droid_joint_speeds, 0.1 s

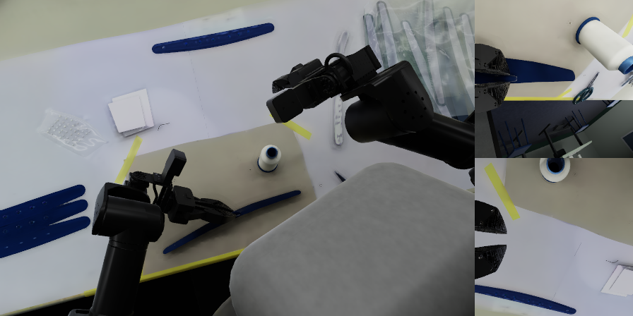R joints -31 -45 45 -130 43 43 82, 445 -131 173, 37 25 -90, 88 23 42, 14. L joints 0 28 -21 -109 -6 57 -92, 218 61 40, -39 -79 -48, -71 -7 70, 9. Camera 155 63 860, 24 -8 -97, -30 -95 0

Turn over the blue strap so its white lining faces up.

[0.00, 0.00, 0.00, 0.00, 0.00, 0.00, 0.00, 0.84, -0.15, -0.03, -0.03, 0.20, 0.01, -0.11, -0.03, 1.00]
